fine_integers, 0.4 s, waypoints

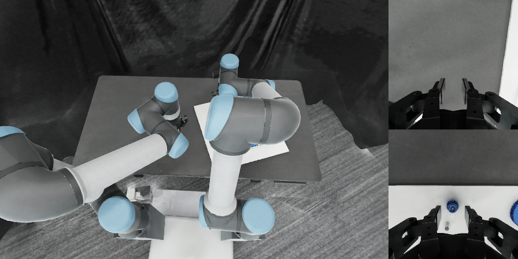R 592 -171 51, 0 0 -100, 27 -96 0, 37. L 372 71 138, 0 0 -100, 28 -96 0, 27. Camera -92 -42 1046, 46 2 -89, 1 -100 -2
59192,-17075,5105,-31108,-4332,-11,3695,37228,7071,13838,-31094,-4437,-80,2668

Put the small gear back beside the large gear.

59212,-17024,2883,-31102,-4333,53,3693,37234,7068,13834,-31094,-4437,-78,2712
